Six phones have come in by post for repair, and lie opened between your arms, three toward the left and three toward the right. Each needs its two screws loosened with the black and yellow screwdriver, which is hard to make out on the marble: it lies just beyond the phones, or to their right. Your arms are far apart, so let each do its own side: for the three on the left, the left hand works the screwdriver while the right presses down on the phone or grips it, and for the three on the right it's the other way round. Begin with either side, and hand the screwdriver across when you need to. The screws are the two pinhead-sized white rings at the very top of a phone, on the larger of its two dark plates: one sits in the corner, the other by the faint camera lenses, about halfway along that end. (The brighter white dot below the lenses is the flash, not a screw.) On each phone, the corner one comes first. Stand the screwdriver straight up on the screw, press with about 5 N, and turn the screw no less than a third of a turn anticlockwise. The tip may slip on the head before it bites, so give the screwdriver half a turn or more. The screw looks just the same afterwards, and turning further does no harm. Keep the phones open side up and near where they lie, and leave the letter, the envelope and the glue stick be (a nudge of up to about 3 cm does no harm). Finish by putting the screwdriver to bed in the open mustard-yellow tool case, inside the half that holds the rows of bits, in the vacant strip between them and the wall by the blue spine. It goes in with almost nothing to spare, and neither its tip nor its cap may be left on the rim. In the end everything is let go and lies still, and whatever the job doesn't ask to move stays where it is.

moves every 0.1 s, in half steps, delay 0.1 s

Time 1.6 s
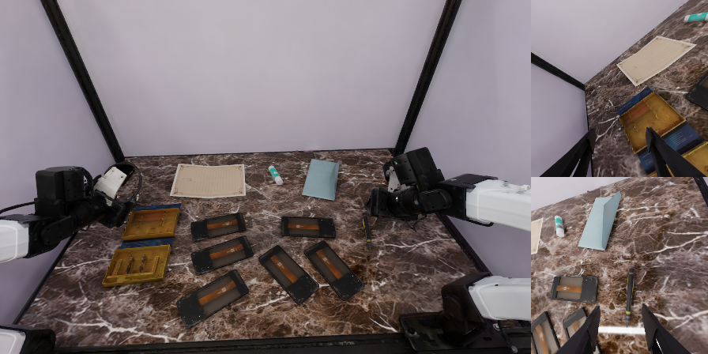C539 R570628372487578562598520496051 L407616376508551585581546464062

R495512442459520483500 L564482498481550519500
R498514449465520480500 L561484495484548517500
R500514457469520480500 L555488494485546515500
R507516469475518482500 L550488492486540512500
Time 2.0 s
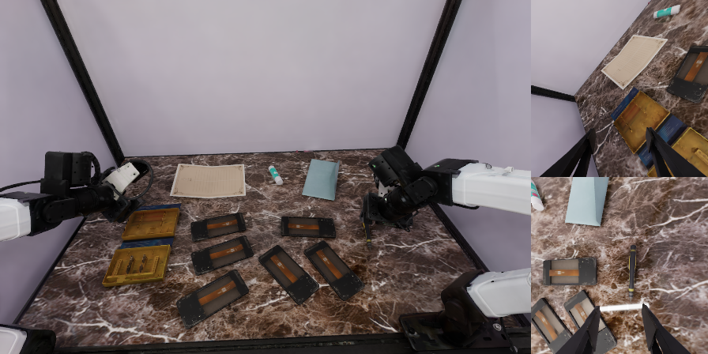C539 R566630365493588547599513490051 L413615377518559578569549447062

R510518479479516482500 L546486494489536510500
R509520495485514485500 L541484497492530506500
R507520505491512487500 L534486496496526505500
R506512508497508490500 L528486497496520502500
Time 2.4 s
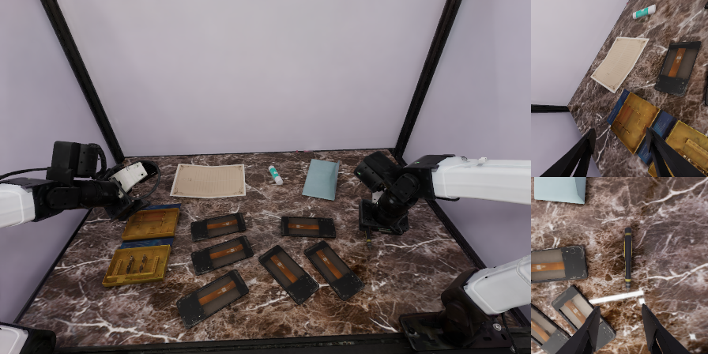C539 R566635361502594535599504484051 L418615376525566571557549434062

R506504515501506493500 L522484500500516500500
R504500521504506495500 L520482503501512497500
R506502524504504495500 L518482504503510496500
R506504524505504497500 L516480505503510496500
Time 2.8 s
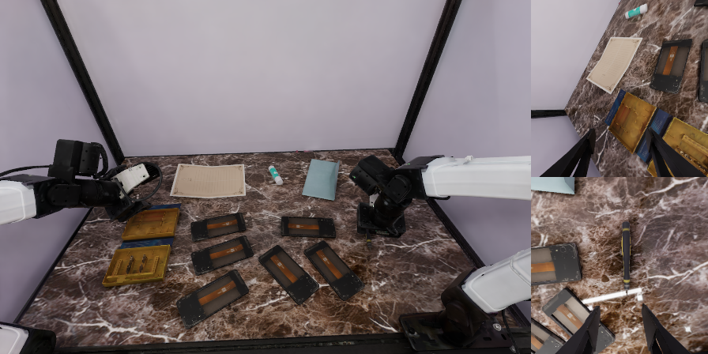C539 R566639360505595531598501482051 L419615375528568567553548430062

R508504525505504497500 L516480505504508498500
R508506525504502495500 L513482504504508498500
R509506518503502494500 L510490502
R508504511502500495500 L504498500
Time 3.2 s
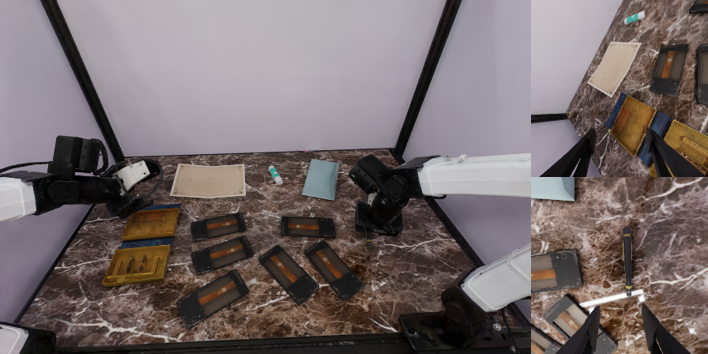C539 R566640363505595532598502480051 L421613376530567568551548429062

R509500509502500495500
R510498506502500495500
R511500503502500495500
R511500503501498493500
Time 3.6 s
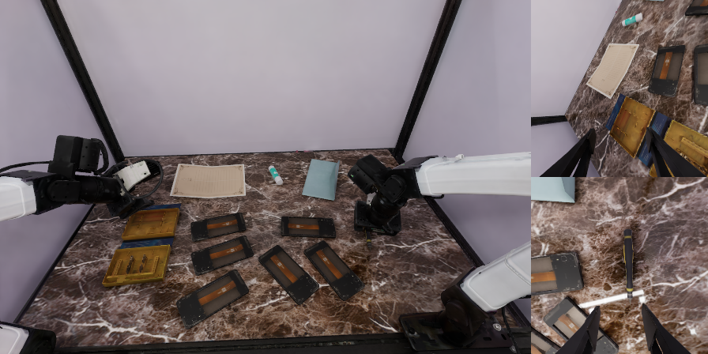C539 R566640364505594533598502480051 L422613375532567567550548428062

R511500503502500495500
R508500503
R507500501
hold
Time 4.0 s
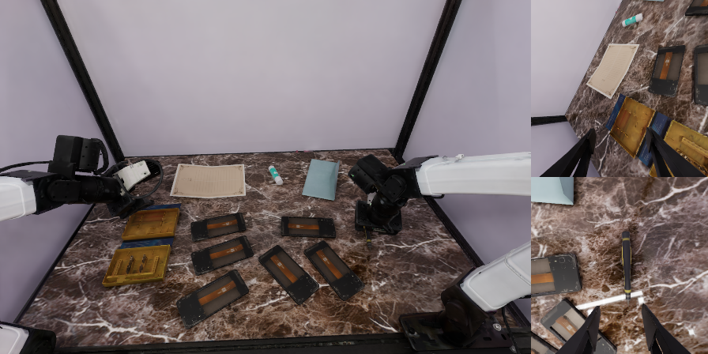C539 R567640364506594533598501480051 L422613375532567567550548428062

hold
hold
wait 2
R504508503499498498492
R507516505497496499492
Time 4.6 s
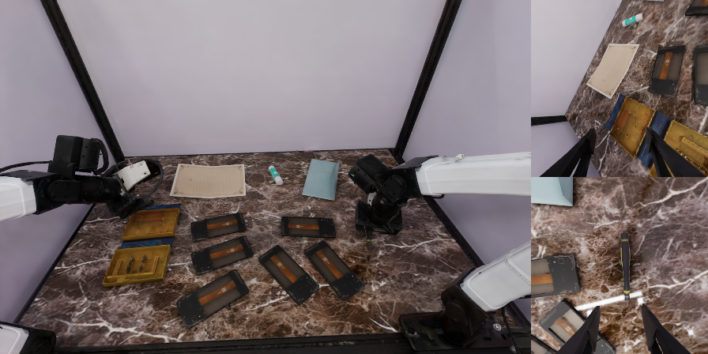C539 R567640365507594534598500480050 L422613375532567567550548428062

R511526512497494499494
R513536516498494501500
R509538518499492503500
R505538518500490504500
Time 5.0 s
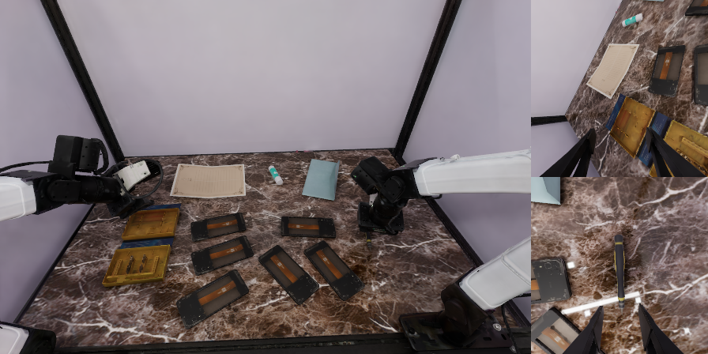C539 R570644366509594532598497480043 L422613375532567567550548428062

R498534517501490506500
R491532514502490508500
R487530509502492508500
R485528506502492508500
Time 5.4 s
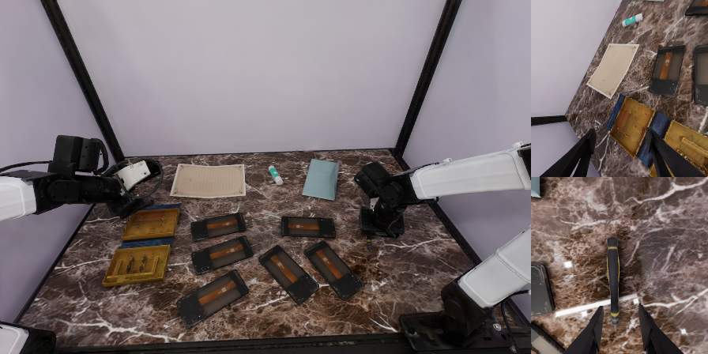C539 R573649368510594532598496483043 L422613375532567567550548428062

R485524506502494508500
R487522505502496508500
R486518503502498508500
R486516503500498509500
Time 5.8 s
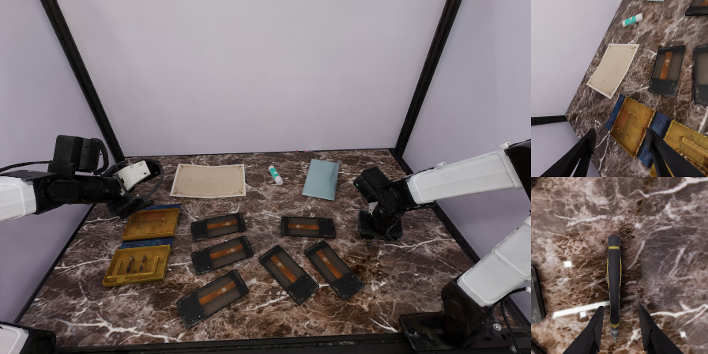C539 R573653369509594533599496485043 L422613375532567567550548428062

R487514500499498507500
R487510500499498507500
R487512500499498507500
R487512500499498507500
R487512500499498507500
R487512500499498507500
R488514499499498507500
R487512500499498507488
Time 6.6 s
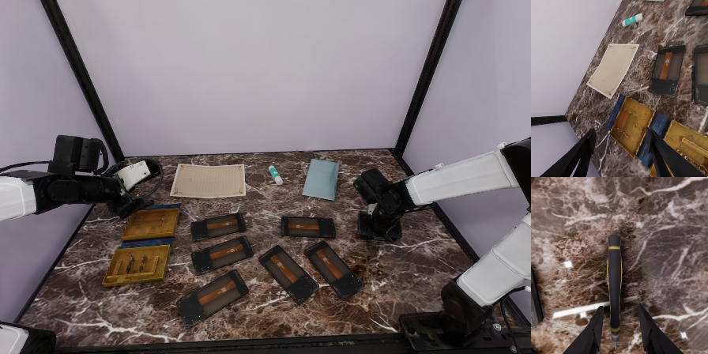C539 R573654369509594533599496485042 L422613375532567567550548428062

R487512500499498507488
R490510498498498505485
R496508497499500503491
R498506496498500501472
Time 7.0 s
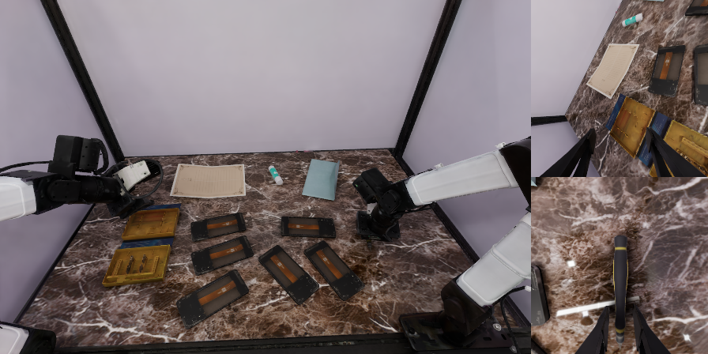C539 R571654369505594534599500485026 L422613375532567567550548428062

R502506495499500498477
R503506494497500499489
R502506495497500499490
R501506493497500499490
R501506493
R502506495
R502506495
R502506495
R502506495
R502506495
R502506495
R501506493
R501506493
R502506495
R499478498503500501490
R497448504509500504490
R495426503507498505490 L502498499
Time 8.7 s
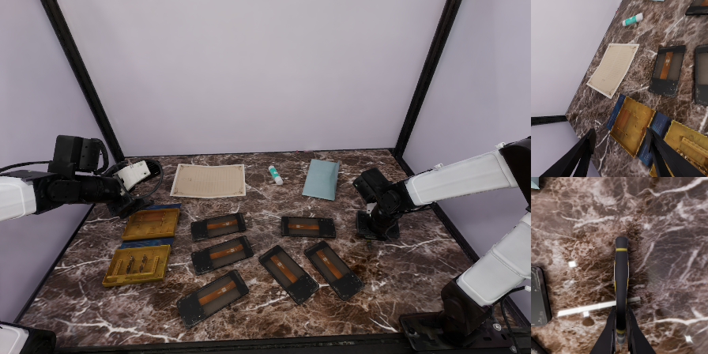C539 R571654369505594534599500485011 L422613376531567567550548428062

R493406504507498505490 L503498501
R479404507508492507490 L509500500498506501500
R466410509506486508490 L515500499497512504500
R450440503501478511490 L527502500494522505495
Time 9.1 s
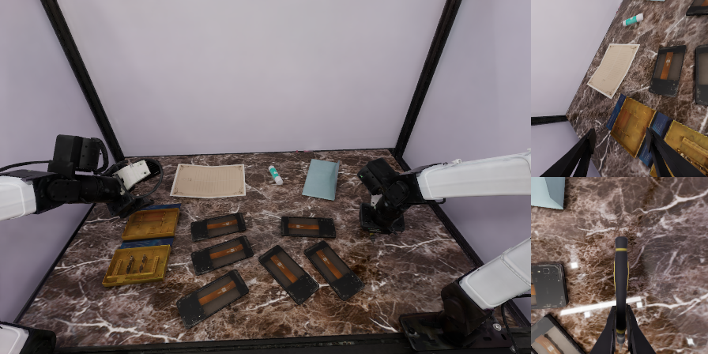C539 R571645369504593537599502486011 L422613376531567567550549428062

R435462496497470511490 L537508492489530508495
R416474499499462516490 L548512489484540508500
R403476501503456519490 L555514480482548509500
R394470508508452525490 L558516477481552507500
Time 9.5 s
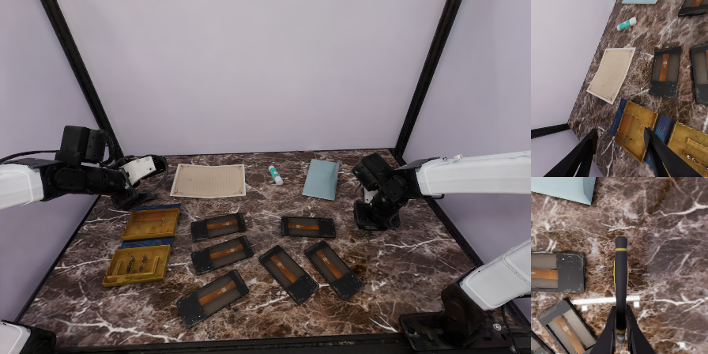C539 R564642367497594534600504498011 L425611379535569563540549423057

R385462517514450531490 L560518473481552507500
R380456524518450534490 L561518470482554505500
R377454523520450535490 L560518469482554505500
R373452525522448534490 L560516469481554503500
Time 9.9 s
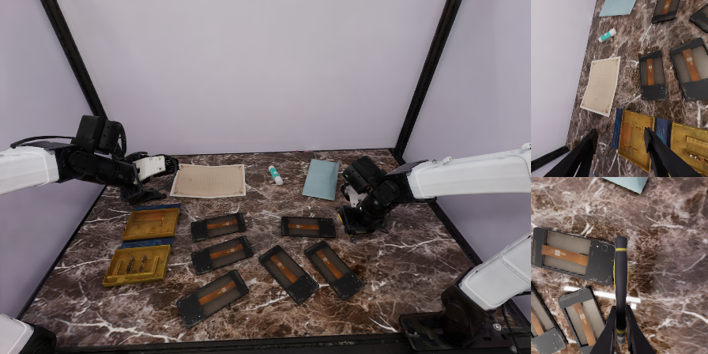C539 R554643366485594532598510517011 L431611379543574553523547415057

R371450524523448535490 L559516467482554500500
R371446524524448537490 L559516467481554499500
R370444523524446537490 L558516463480552497500
R368440524527446538490 L559514462482552496500
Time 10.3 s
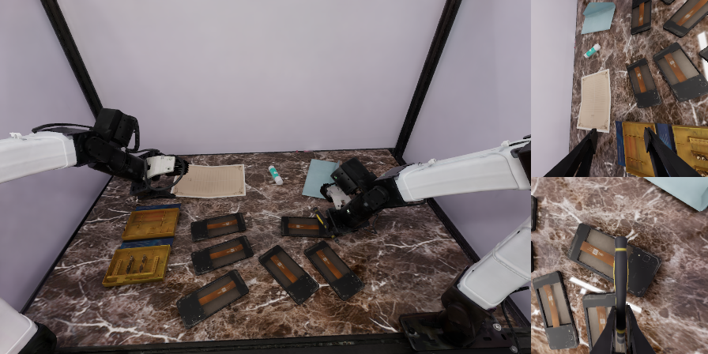C539 R540644366467590530589519541011 L440612380552577537500544410057

R365438523527444540490 L558512461483552493500
R364436521529444539490 L557510459482552491500
R365436518530444541490 L556510460481550490500
R364432516530444541490 L556508460481550490500
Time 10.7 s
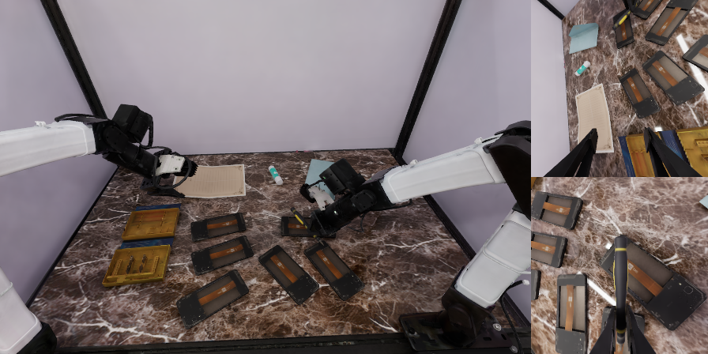C539 R526644367452584526575524561011 L447612380559578523481541411057

R363430515531444542490 L557508457480550488500
R363428515531444542490 L558508456481548485500
R364426512532442544490 L556506455481546485500
R365426509533442546490 L555506454480546483500
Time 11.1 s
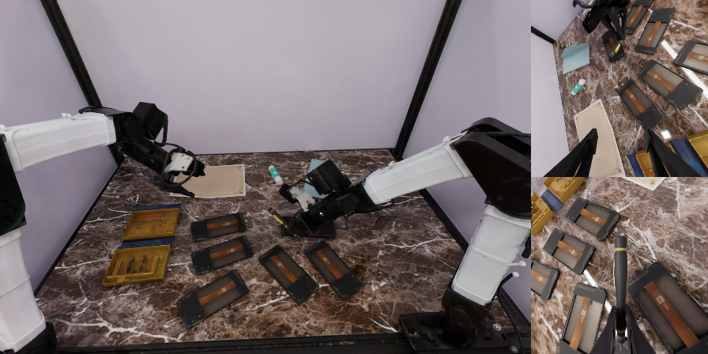C539 R512644368438576520557526578011 L454613381564576509464540416057

R372424506532444544490 L551502455480542483500
R396426504527456540490 L540502455481534485500
R404424502526460536490 L534504453481528485500
R413424502525462534490 L532502454481526485500
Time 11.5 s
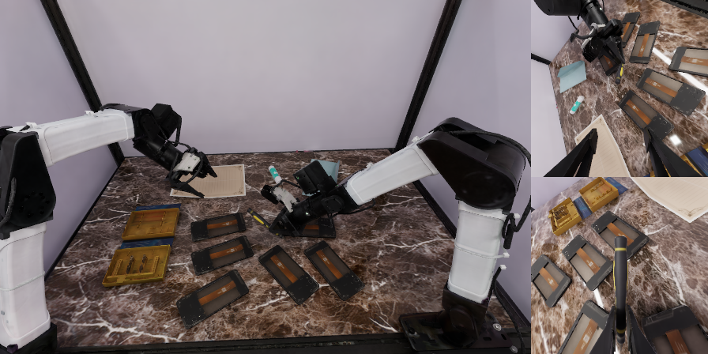C539 R500643368427568512537524590011 L461614380568573497452541423057

R418428502523466531490 L532502458482522487500
R424432501520468530490 L533506460482520487500
R434434498517472529490 L530508457481518490500
R438434498517474527490 L529506460481514490500
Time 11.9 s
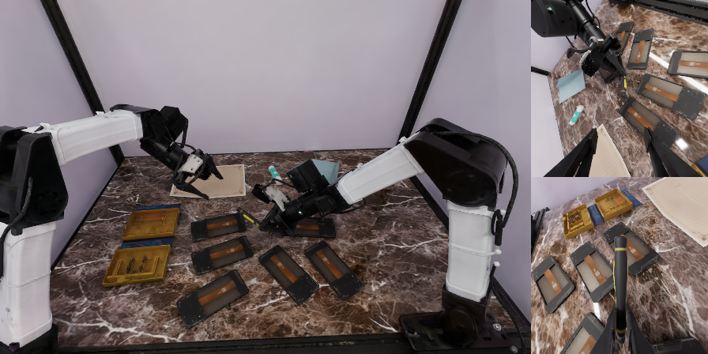C539 R494642369422562508526521594011 L464615379570571490447542427057

R447434498515478524490 L522504464482512491500
R453434497512482523490 L519506463482508491500
R458436497511486521490 L518506466483506493500
R461438498508486520490 L520510465483506493500
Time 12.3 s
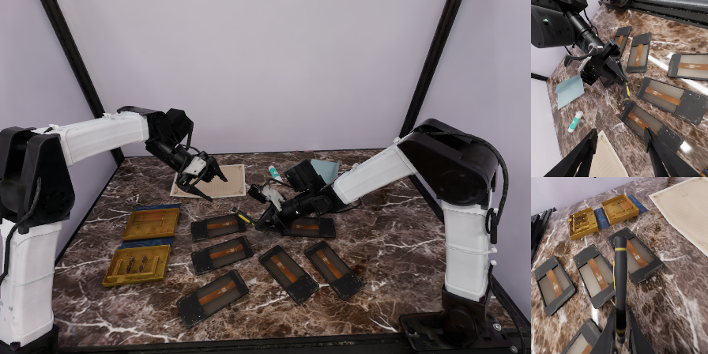C539 R491642369420560505521519596011 L467616378570570487445542428057

R462440497508488520490 L523514466483506493500
R463442499507488519490 L518514466483504493500
R468446499508490516490 L513514468481504494500
R478460500506492512490 L508516467479502495500
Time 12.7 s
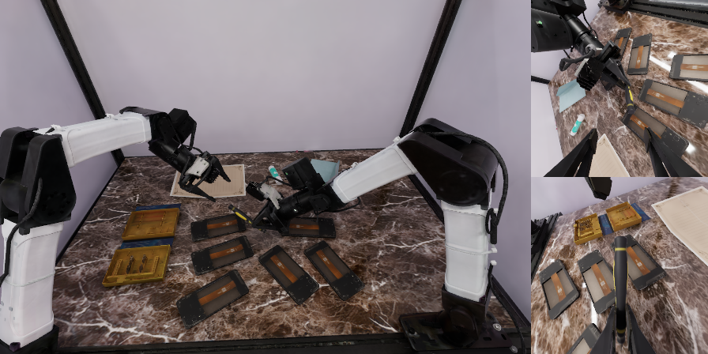C539 R488638369417556504517518597011 L469615378571570487444544430057

R490476498504496507490 L506514468479502495500
R500488500 L506514468479502495500
R503492501 L505514466478502496500
R503494501 L505512470480502497500
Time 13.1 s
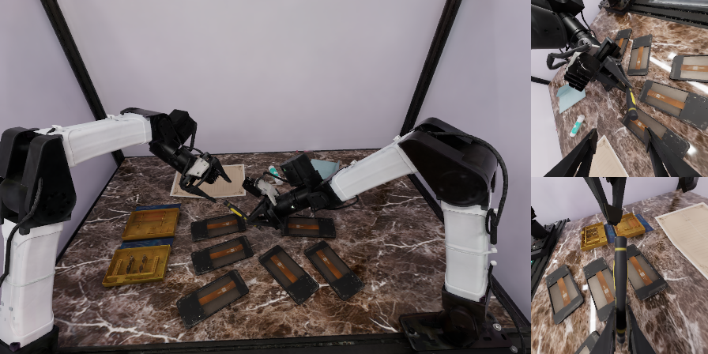C539 R486635369415553502513517598011 L469616377571569486444544429057

R503494501 L503508476486502498500
R503494501 L501504484489500501500
R503496501 L499502489
R503498501 L498498496
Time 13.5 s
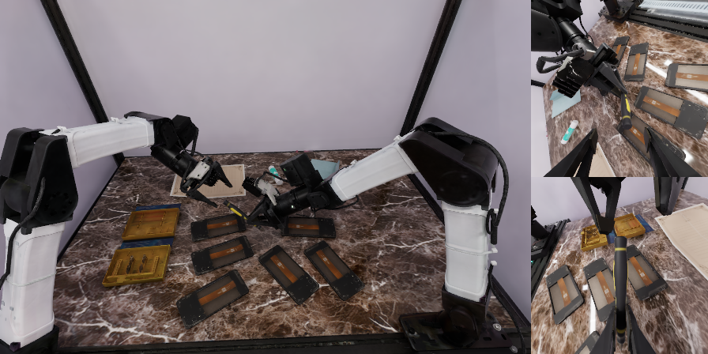C539 R486635369415553502513517598011 L470617375572567482444540427057

hold
R503504501
R503506501
R503506501 L499498503
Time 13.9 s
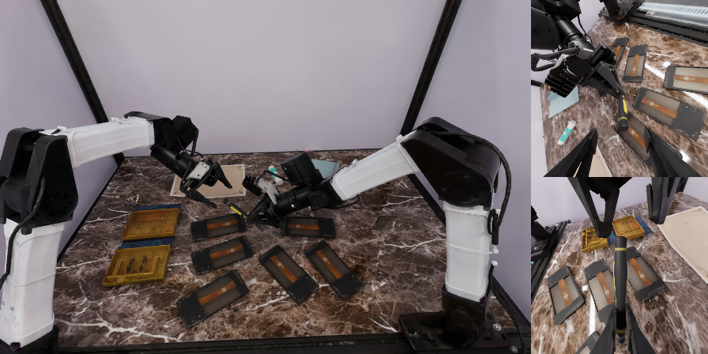C539 R486634369415552503513517598011 L470617374572567480444538426057

R503506501 L499498503
R503506501
R503506501
R503504501
R503506501
R503506501 L512500498506500499500
R503504501 L528502492512498501500
R503504501 L533518490508498503500
R502504499 L533520494511496503500
R502504499 L524512508513494502500
R502504499 L515512515513492502500
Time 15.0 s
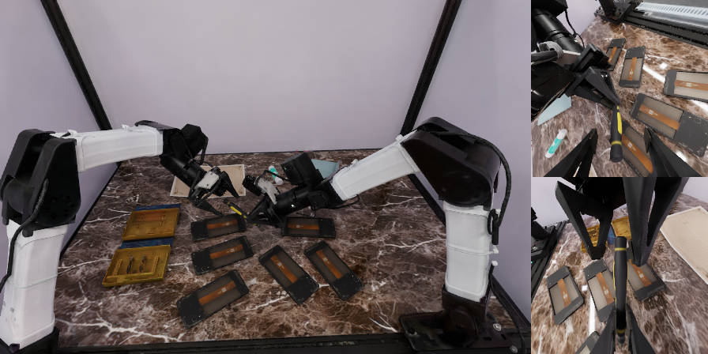C539 R486634369415552503513516598011 L475623370571567478443536426057

R502504499 L509504518513494502500
R502504499 L510500515513496502500
L511500512512496501500
L514504509510496502500
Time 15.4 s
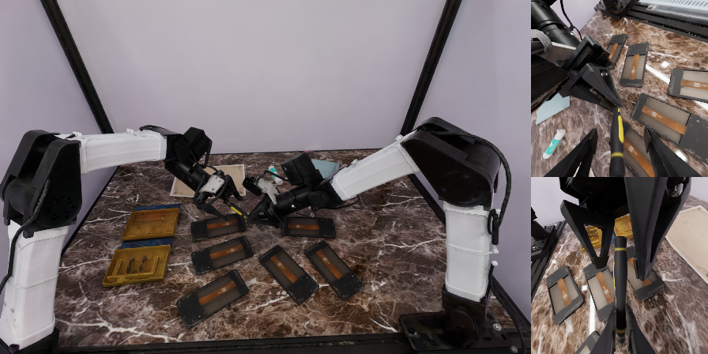C539 R486634369415552503514516598011 L477625370570568480444536425057

L513508507510496502500
L509502509510496502500
L506500511510496502482
L504500512510496502482
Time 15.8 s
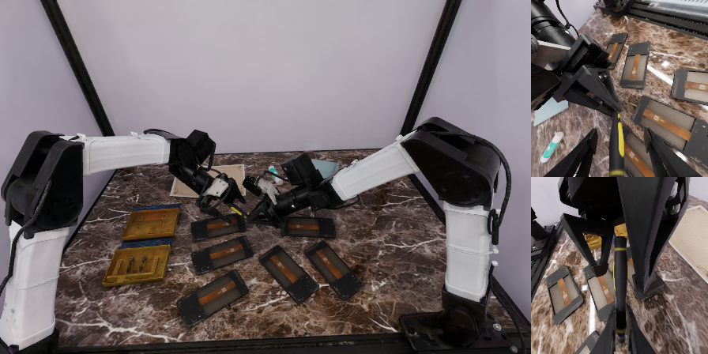C539 R486634369415552503514516598011 L479627370570568481444536425054

L502498512510496502480
L501496511510498502491
L501494511510498502494
L500494509510498502500
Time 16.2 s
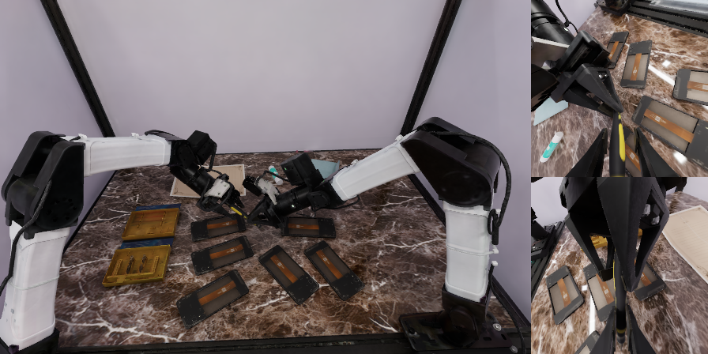C539 R486634369415552503514516598011 L479628370570569481445536425031

L498494510508498503500
L498492510508498503500
L498492510507498501470
L499490507506498499470
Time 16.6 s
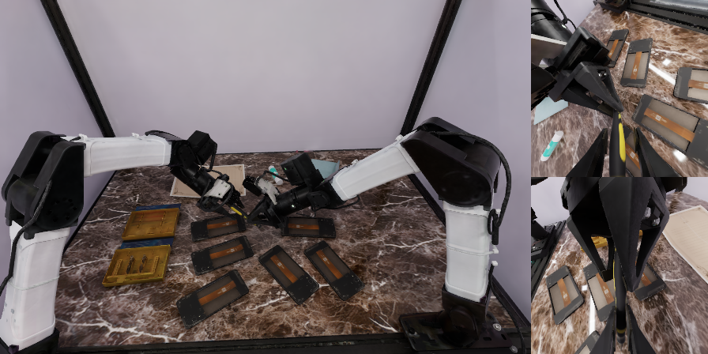C539 R486634369415552503513517598011 L479628370570570483445537425024

L500490504504500500484
L497492504503500501486
L499492503503500501486
L499492503503500501486
L498492501
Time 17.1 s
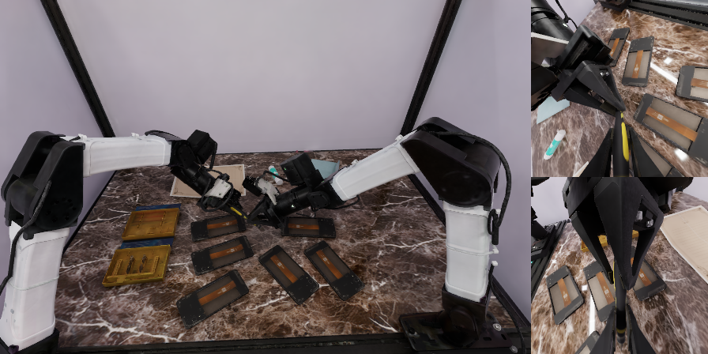C539 R486634369415552503513516598011 L480628371570570484445538426015

L498492501
L498494501
R501504497 L500494500
R502504499 L500494500
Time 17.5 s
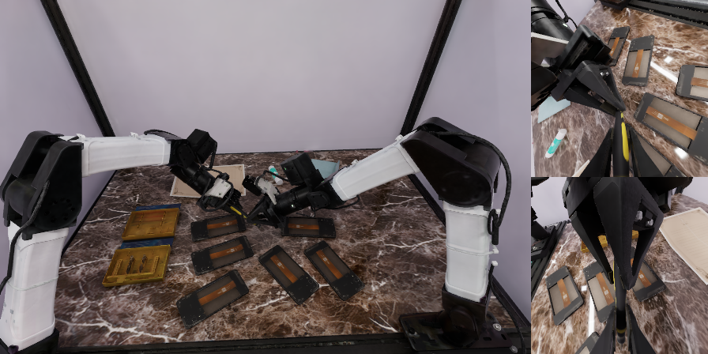C539 R486633369414552503513516598011 L479627371569571484445538426015

R502504499 L500496500
R502504499 L500496500
R501504497 L500496500
R501504497 L500496500
R502504499 L500496500
L500496500
R502504499 L501496502
R501504497 L501496502
R501504497499500498522 L503496501
R502504499499500498522
R502504499499500498519
R497496504
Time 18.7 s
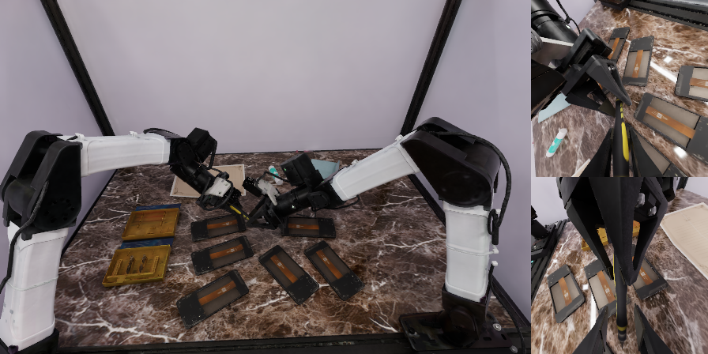C539 R486635368415553502513518598031 L479627371569571485444538426015

R496492505 L500506500
R495492507505500504500 L502506499
R504462507508500507500 L502506499
R513434507513500511500 L502506499
R513434504511500512500 L500506500
R524436499512496510500 L496484493505500497490
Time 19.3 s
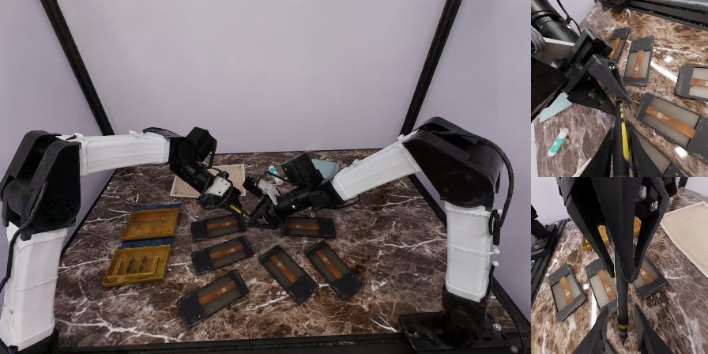C539 R487633368415553502513517598032 L479626371569571485444538426015

R529452491510492506500 L493460486511502499490
R526502473504484498500 L480462465513506507490
R520538456498476492500 L469470453513508516490
R502544443498466492540 L452494430511510530490
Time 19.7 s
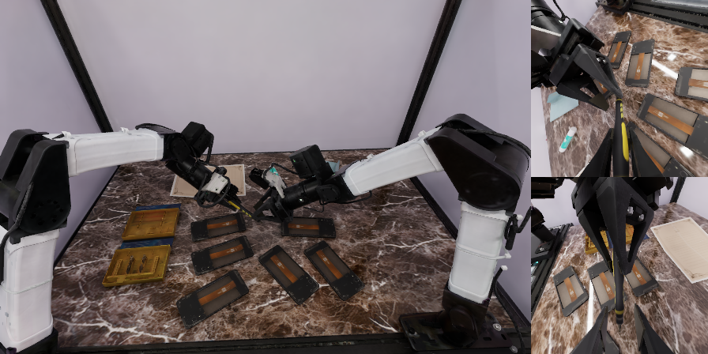C539 R490627368414551504512513598032 L478620370570570488444543429015

R491542435502460495540 L444518414508512541490
R489534445501466497540 L449528427504510538490
R481524438504462500518 L445526429508512541490
R476518436506460503512 L441524429509512543490
